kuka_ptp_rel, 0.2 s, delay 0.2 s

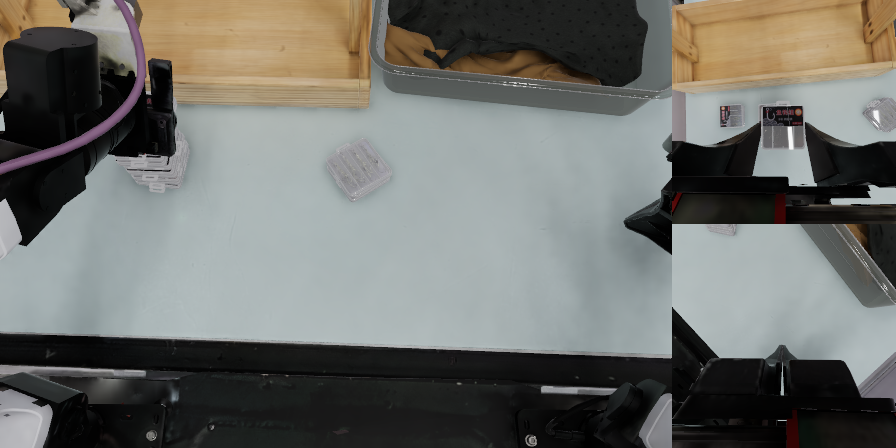R joints -34 73 43 -48 -48 -74, 242 -342 106, 53 54 -65, 72 -70 1, 0. L joints -16 73 47 -12 -11 -3, 352 238 153, 80 -4 -60, -9 -99 -6, 66. Camera 0 -1 708, 36 1 -93, 1 -100 -1

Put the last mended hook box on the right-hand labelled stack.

L: PTP_REL {A1 1.04, A2 0.81, A3 -1.44, A4 1.94, A5 0.19, A6 0.53}
L: GRIP(52.7)
